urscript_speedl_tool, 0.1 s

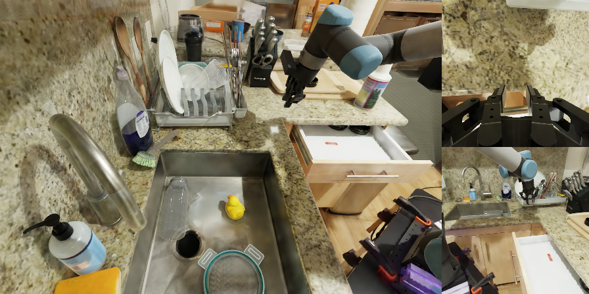R 255 387 682, -14 96 22, -2 -23 97, 28. Camera 678, 3 68 74, 100 -4 0

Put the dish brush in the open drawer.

speedl(in_tool([0.226, -0.155, -0.014, -0.13, 0.18, -0.64]), a=5)
rq_move(170)
